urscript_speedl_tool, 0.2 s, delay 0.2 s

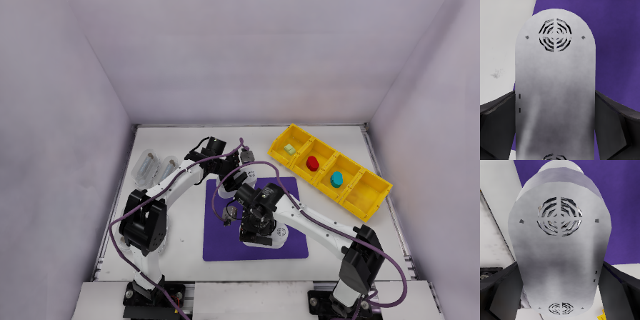R 70 851 271, -14 99 -2, 10 3 99, 70. L -18 868 480, 68 71 18, 29 -4 -96, 70. Camera 989, -1 84 55, 100 1 0

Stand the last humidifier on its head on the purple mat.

speedl(in_tool([0.032, -0.003, 0.065, 0.01, -0.01, 0.02]), a=5) # right
rq_move(175) # right
speedl(in_tool([-0.028, 0.019, 0.036, -0.16, 0.01, 0.16]), a=5) # left
rq_move(177) # left
